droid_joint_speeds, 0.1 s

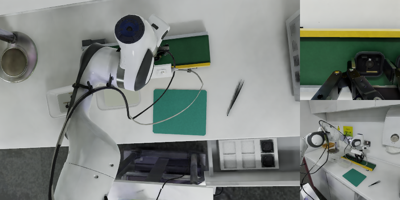R joints 10 35 -21 -84 14 117 -19, 702 -73 53, 0 0 -100, -8 100 0, 50. Camera 549 -210 917, -1 17 -99, 0 -99 -17

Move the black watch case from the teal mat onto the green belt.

[0.00, -0.01, 0.00, -0.01, 0.00, 0.01, 0.00, 0.89]
